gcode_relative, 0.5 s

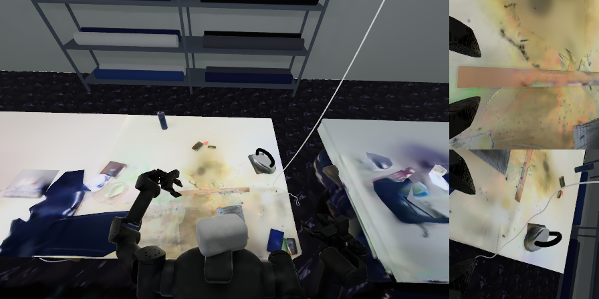R 275 -447 258, 76 30 -57, 39 -92 3, 92. L 516 273 36, 5 -50 -86, -100 -9 0, 60. Camera -61 -7 1185, 64 -1 -77, 1 -100 2

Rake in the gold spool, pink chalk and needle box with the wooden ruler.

T2 G91 G1 X-0.7 Y2.5 Z-10.7 A0.0 B0.0 C0.0 S58.3
